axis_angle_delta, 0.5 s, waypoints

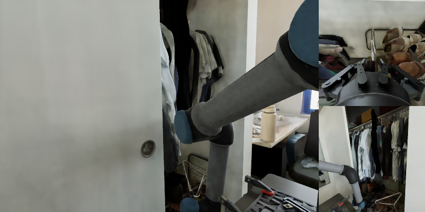R 585 -153 -230, 64 -77 -2, -2 1 -100, 46. Camera 30 474 405, 80 -59 -12, -60 -80 -3

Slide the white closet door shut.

position: -1.4 0.5 12.0; rotation: 0.79 0.61 0.08 8.4; gripper: 4.5
